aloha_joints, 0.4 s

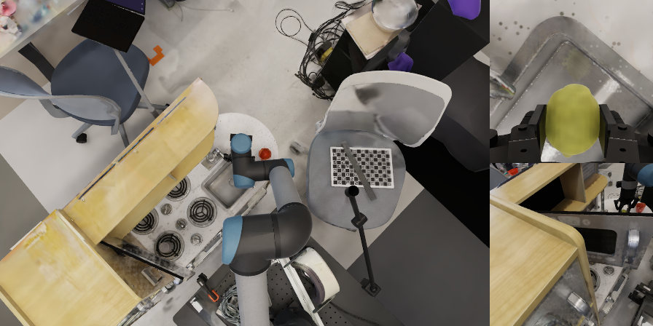R joints -218 -37 91 -143 -87 10, 612 -294 52, 1 6 -100, -74 -67 -5, 35. Camera 363 -111 1483, 16 -14 -98, -69 -73 -1
[-3.810, -0.641, 1.588, -2.487, -1.511, 0.171, 0.41]

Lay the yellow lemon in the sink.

[-3.765, -0.553, 1.675, -2.557, -1.526, 0.339, 0.00]
